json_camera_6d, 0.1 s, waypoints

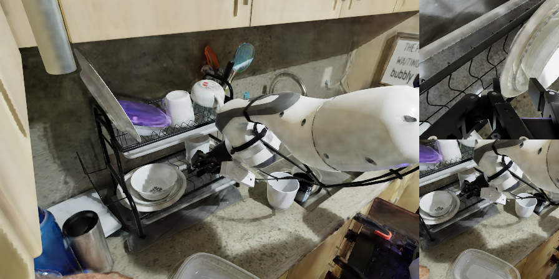R -48 108 807, -72 47 51, -69 -37 -63, 38. Camera 816, 1 -85 -53
{"arm": {"position": [-0.048, 0.108, 0.807], "rotation": [0.109, 0.798, -0.593, -0.685, -0.372, -0.626], "gripper": 0.038}}

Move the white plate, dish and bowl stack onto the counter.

{"arm": {"position": [-0.080, 0.126, 0.828], "rotation": [0.116, 0.799, -0.590, -0.682, -0.368, -0.632], "gripper": 0.038}}
